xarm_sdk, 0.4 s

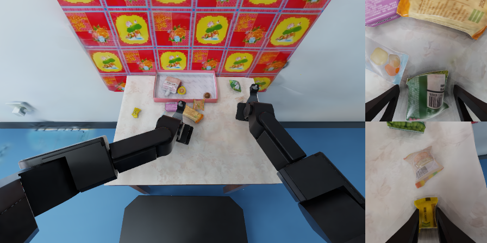R 596 -246 16, 50 -8 -86, -14 -99 2, 24. L 501 40 14, 33 -9 -94, -30 -95 -2, 77. Base. Camera 221 23 600, 49 -1 -87, 1 -100 2
right.set_servo_cartesian([596.5, -246.4, 15.7, 179.0, -30.3, -7.5])
right.set_gripper_position(200)
left.set_servo_cartesian([501.2, 39.7, 14.1, -179.0, -20.2, -18.0])
left.set_gripper_position(655)
base.move(0.0, 0.0, 0.0)

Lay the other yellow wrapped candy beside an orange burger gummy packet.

right.set_servo_cartesian([596.9, -245.9, 15.3, 179.0, -30.3, -7.6])
right.set_gripper_position(0)
left.set_servo_cartesian([499.3, 36.4, 13.8, -179.3, -20.1, -18.1])
left.set_gripper_position(628)
